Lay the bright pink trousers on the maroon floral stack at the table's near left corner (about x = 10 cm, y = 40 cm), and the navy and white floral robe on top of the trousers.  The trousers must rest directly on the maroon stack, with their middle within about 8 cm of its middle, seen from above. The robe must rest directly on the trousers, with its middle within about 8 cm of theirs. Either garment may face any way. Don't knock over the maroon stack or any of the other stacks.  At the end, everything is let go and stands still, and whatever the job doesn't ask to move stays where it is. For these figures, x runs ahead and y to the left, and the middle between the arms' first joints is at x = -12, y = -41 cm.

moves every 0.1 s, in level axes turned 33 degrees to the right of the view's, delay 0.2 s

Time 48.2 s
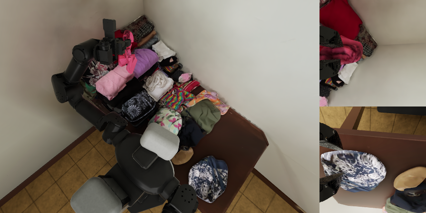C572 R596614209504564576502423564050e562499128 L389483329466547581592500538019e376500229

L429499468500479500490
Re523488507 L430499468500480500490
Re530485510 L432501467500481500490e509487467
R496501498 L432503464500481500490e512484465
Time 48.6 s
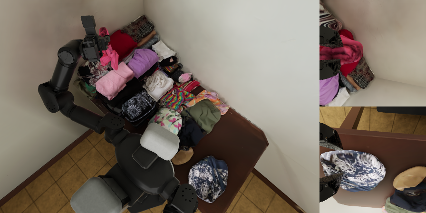C572 R595614210503564577502423564050e567496130 L360482316444547568577500563019e376498213

L432507457499482501490
Re519491507 L437512458499485500490
Re523490509 L439514457500486499490e510495473
R497501500 L440515456500486499490e512492473
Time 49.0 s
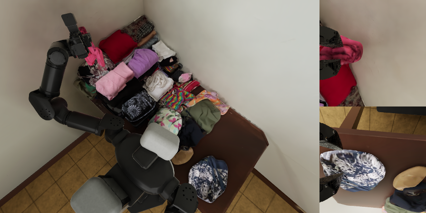C572 R595614209503564577502423564050e573493132 L333483302429547553560500580019e379495202

L439519451498484501490
L442523455498486500490
Re515494507 L457541465495489501490
Re515494507 L470557471491491503490e502518482
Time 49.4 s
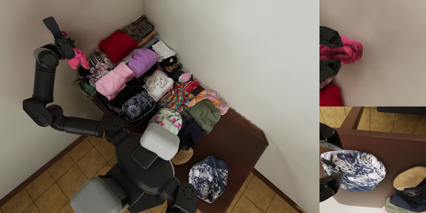C572 R595614209503564576502424564050e577491133 L310490285420547538543501590019e382496193

R498500499 L489569493486496504490e501515489
L499570504483498505490
L510557528480501506490
L515543545479502507490
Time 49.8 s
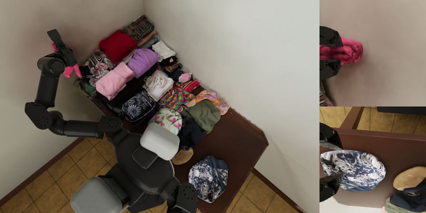C572 R595614209503565576502424564050e580490135 L299511276414546522532515593019e382501191

Re509497504 L518531555480504507490e488482552
Re509497504 L517526553480504506490e492482556
L516518546481503507490
L517517546483503506490
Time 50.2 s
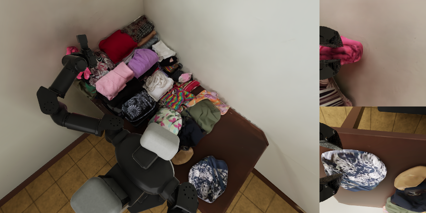C572 R595614209503564577502423564050e581489135 L304526292410542512531543585019e377500205

L518515542485503506490
L518514540487504505490e502501546
L517512536488504505490e506496541
L515509532488503506490
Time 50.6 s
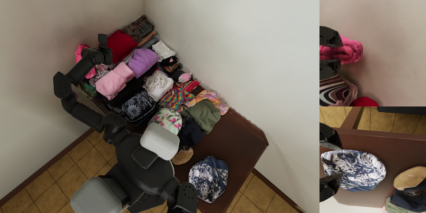C572 R595614209503564576502424564050e582489136 L310532309407536506529564572019e375500226

L514510529489503504490
L513508526490503504490e514487533
L511507522491502504490e517481530
L510504520492502504490
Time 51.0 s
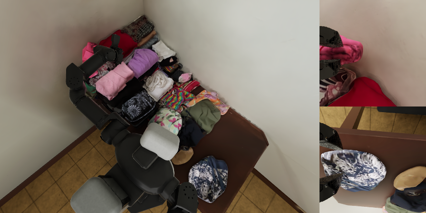C572 R595614209503564576502423564050e583489136 L316536321405531505528575560019e378498240

Re505499502 L506502511495501503490
Re505499502 L502500504e505493506
Le503495501
hold
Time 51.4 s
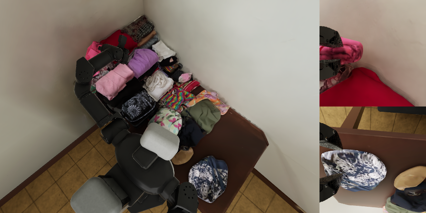C572 R595614209503564577502423564050e583489136 L319538327404528504526581553019e383493249

hold
hold
hold
hold
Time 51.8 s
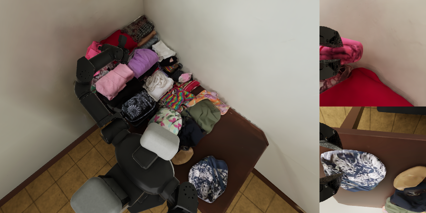C572 R595614209503564576502423564050e584489136 L319537327404528504526581553019e384492249

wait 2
R497508508 L500500500500500500540
R495515515 L500500500500500500540
R492519523501501501500 L500501500500500500537
R492521525 L500501500500500500519e510482503
R492519523 L514494499500500500507e514474502
R494517520 L526483497
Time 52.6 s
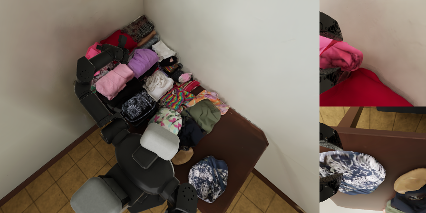C572 R593620215504565576503424565050e585497134 L319538327404528504526581553056e384491249

R497514513 L545477497503500497500
R499511510 L556471495507500494500e526456489
R500507504 L552463489518498488500e522453469
R500503502 L542461480525494483500
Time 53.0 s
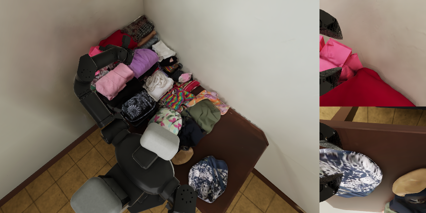C572 R591626222504564577504423564050e587507132 L332531326405530504527579555060e389482247

L536463476530493479500
L536465478531494478500e501486441
L535466477529494478500e506488443
L532465477528493480500
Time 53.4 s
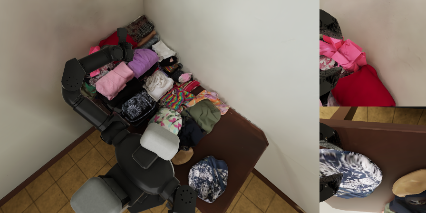C572 R591627223504564577504423564050e588509131 L351517319414550512538547579060e392471231

L525473482523494484500
L520481486518496487500e507498466
L511492492509498492500e509494480
L501496495503498498500
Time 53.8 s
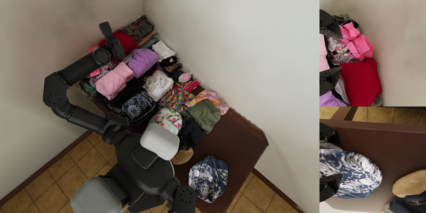C572 R591627223504564577504423564050e588509131 L363505312428564526539507592060e393470213

L499503499
L499503500
L499503500
L499503499
hold
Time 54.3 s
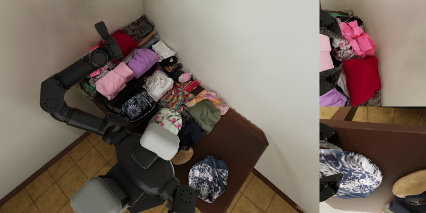C572 R591627223504564577504423564050e588509131 L365503310430565528538501592060e394469209

hold
hold
hold
R500500500500501500460
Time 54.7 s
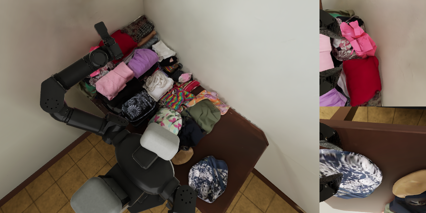C572 R591627223504564577504423564050e588509131 L365503310430566528537500593060e395468208

R500500500500501500460
R500499500500500500460
R500499500500500500477
R500499500500500500490
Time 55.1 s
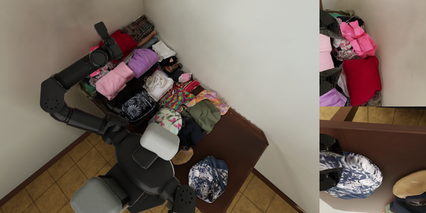C572 R591628222504564576504424564017e588509131 L365503310430566528537500593060e395468208

R500500500500500500490
R500500500500500500490
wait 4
R500493503498500500490 L514501508501508501521
R500487505497500500490 L528503517501515501521
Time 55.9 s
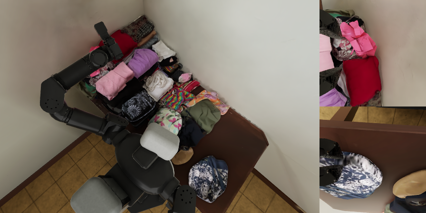C572 R591627222504564576504424564011e588508131 L365503310430566528537500593060e394469208

R501479508496500500490 L544505525502523501516
R502475508494500500490 L553506531503528502506
R502468511492500500490 L560507534503532502500
R501464512491500500490 L564508535503534502500
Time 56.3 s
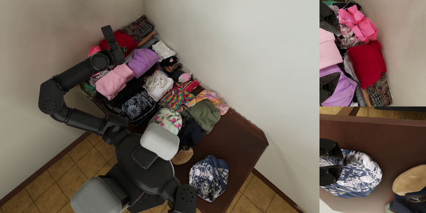C572 R591622225504569573504427568011e587502133 L377505318438564546559499581080e392471208

R501458514490499500490 L565507535503534502500
R501454515489499500490 L565507535503534502500
R501448519488498499490 L565508534502534502500
R501444521487498499490 L566509533502534502500e485521537
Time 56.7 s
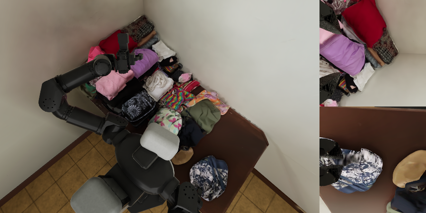C572 R592607229503578562507437578011e583489136 L403508332465560572590498544080e387477212

R510436534493497498490 L568508520503535501500e484526532
R508450531496500497490e465774515 L542505506502521500500
R508452531497495498490e513786565 L542503500503521501500
R503463529e515742575 L530502500502515501500
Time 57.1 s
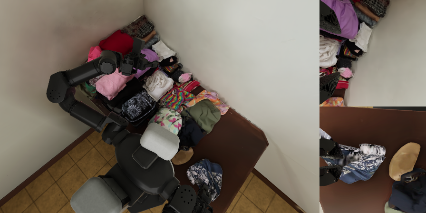C572 R592591234499588548506453588010e567505129 L429511342501557582600500499080e382484223

R499468525502497501491e518683578 L513503499500506500500
R498474520503497501491e515625568
R499481516504498500491e511569548
R500490512505499500491
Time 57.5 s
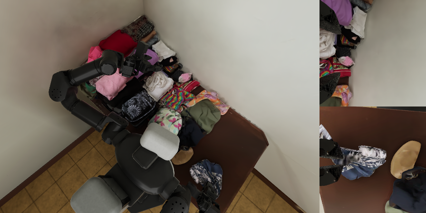C572 R593584238499590543505457590010e568555135 L438512342513555583599501484080e380487225

R500498503e500498499
Re501495495
hold
hold
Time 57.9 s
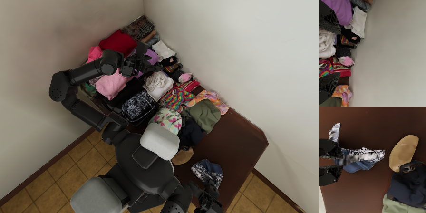C572 R593580242498588547504454588010e570571146 L438512342513555583599501483080e380487226

hold
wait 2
R503496507 L512502495500506500500
R506492515 L525503490501512500500
R510487526500500498491 L538503484503518500500
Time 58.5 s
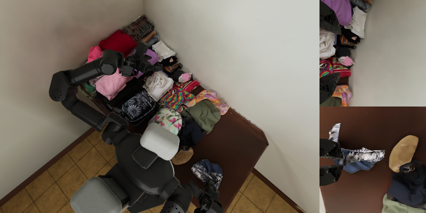C572 R593580242498589546504454589010e573570146 L439512342514555582598501482080e380488226

R512484532e570483519 L546503481503523501500
R513478541500499497491 L554504477503527501500
R515474545 L557504476504528501500
R508463549498499498491e591432557 L560506475504529501500
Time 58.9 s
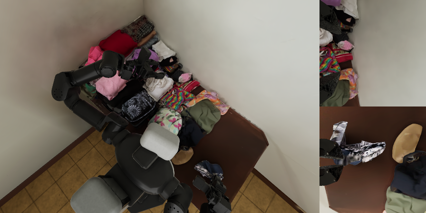C572 R598574253500589546505454588010e596565154 L454513336536552577590503456080e378494229

R504454549496500498491e582411565 L560507475503529502500
R500448547494499496491 L559507474503529502500
R497445547494499498491 L558508474503529502500e509484514
R487447547494499500491 L558509474503529502500
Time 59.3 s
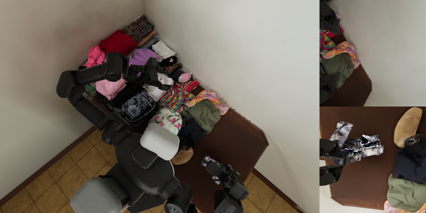C572 R600560272500591541505459591010e628539176 L478515326565549558564508423080e378495235

R480450548495500501491 L558510474503529502500
R465464545495499503491 L558513475503528503500
R452475542496498504491 L557514477503527503500
R446485538495497505491e477462560 L557518483502521502500
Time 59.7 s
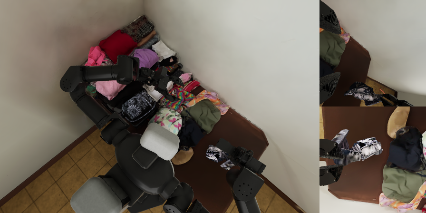C572 R593541290498595532505468595010e634506203 L502516315583547530526514405080e384486242

R444487538495497506491e474476562 L556522489501515502500
R447491534495498507491 L549525494500508502500
R453491531497498506491 L542524499500504501500
R464492524498499504491 L532520500
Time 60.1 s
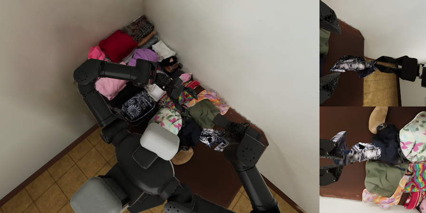C572 R571535305489596525504475597010e625490225 L524522309587548509500518402080e398475255

R472493519498499503491 L525516500
R486496511 L514508500
R496498505e498503506 L506504499
R500498501 L501500500
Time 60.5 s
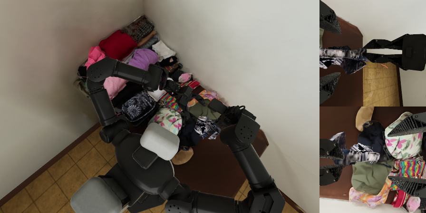C572 R558533313484597521503479598010e617485238 L536529310587549507498518402080e408472263

hold
hold
hold
hold
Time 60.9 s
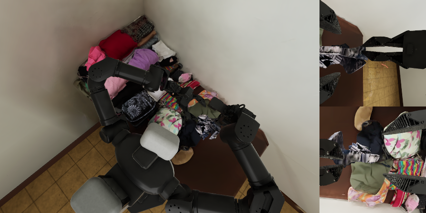C572 R557532314484596521503479598010e616486239 L537530310587549506497518402080e409472264

hold
hold
hold
hold
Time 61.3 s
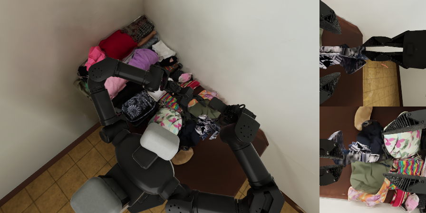C572 R557532314484596521503479598010e616486239 L537530310587549506497517402080e409472264

hold
hold
hold
hold
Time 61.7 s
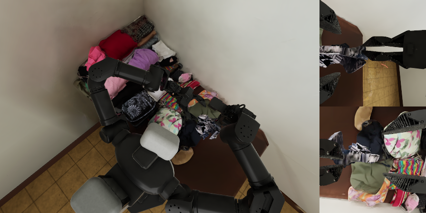C572 R557532314484596521503479598010e616486239 L537530310587549506497517402080e409472264

hold
hold
hold
hold
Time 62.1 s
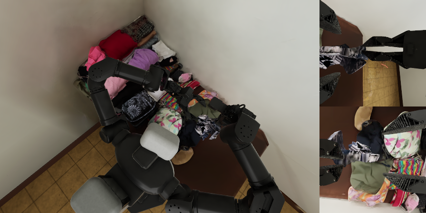C572 R557532314484596521503479598010e616486239 L537530310587549506497517402080e409472264

hold
hold
hold
hold
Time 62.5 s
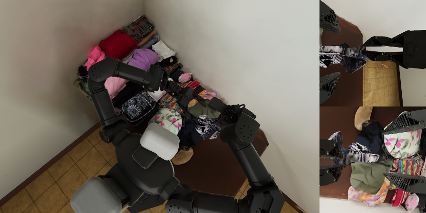C572 R557532314484596521503479598010e616486239 L537530310587549506497517402080e409472264

hold
hold
hold
hold
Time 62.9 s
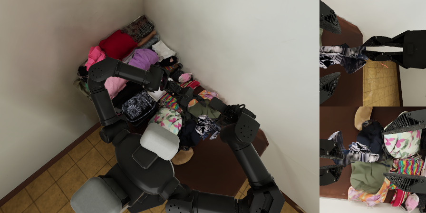C572 R557532314484596521503479598010e616486239 L537530310587549506497517402080e409472264

hold
hold
hold
hold
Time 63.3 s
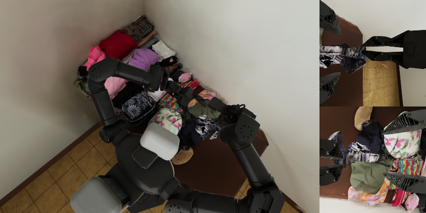C572 R557532314484596521503479598010e616486239 L537530310587549506497517402080e409472264

hold
hold
hold
hold
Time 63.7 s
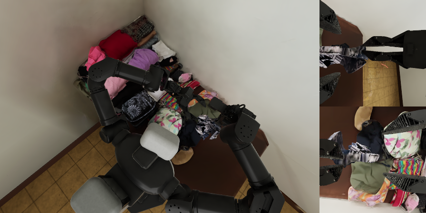C572 R557532314484596521503479598010e616486239 L537530310587549506497517402080e409472264

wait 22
L514508501
L527515502
L535522501
L537522502
L531519501
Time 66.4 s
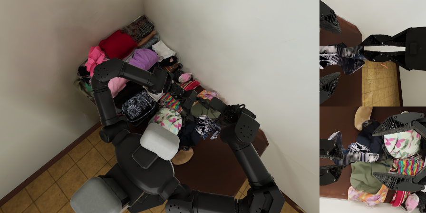C572 R557532314484596521503479598010e616486239 L544533310587549507498518402080e415471268

L525515501
L513507502
L505502501
L501499502
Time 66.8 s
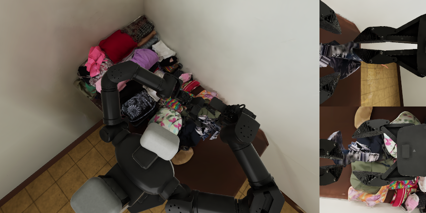C572 R557532314484596521503479598009e616486239 L555540311587549506497517402080e425472274

hold
hold
hold
L500500500500500500460
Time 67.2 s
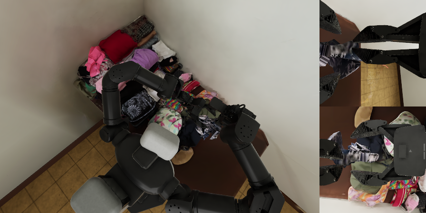C572 R557532314484596521503479598009e616486239 L555540311587549506497517402080e426472275

L500500500500500500460
L500500500500500500460
L500500500500500500460
L500501498499500500460
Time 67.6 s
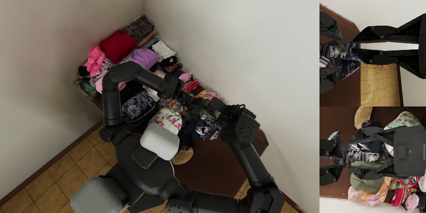C572 R557532314484596521503479598009e616486239 L555540311587549507498518402050e426472275

L500501496499501500466
R499499503 L501501494499501500478
R499499503 L501502493499502501482
R499498503 L501502493500502501482
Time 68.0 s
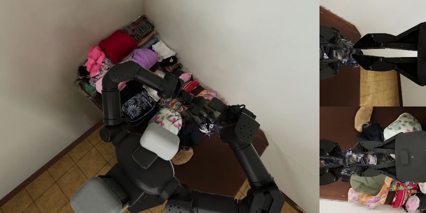C572 R557532313483597520503480598009e616486239 L555540313587549508500518402020e426472275

R500498504 L502501493500502500482
R500498503 L502502493
R500498503 L502502492
R500499503 L501502492
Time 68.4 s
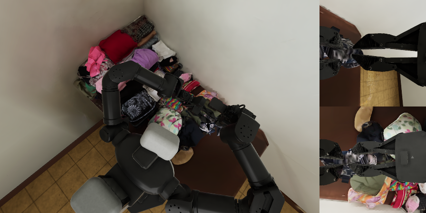C572 R557533313483597520503480598009e616486239 L555540313587549508499517402019e426472275

R500499503 L501502492
R500499503 L501502492
R500498503 L502502492
R500498503 L502502492
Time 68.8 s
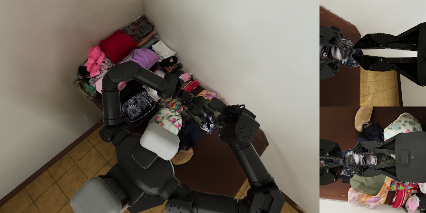C572 R557533313483597520503480598009e616486239 L555540313587549508499518402019e426473275

R500499503 L502502492
R500499502 L501502492
R500498502 L501502492
R500498503 L502502492
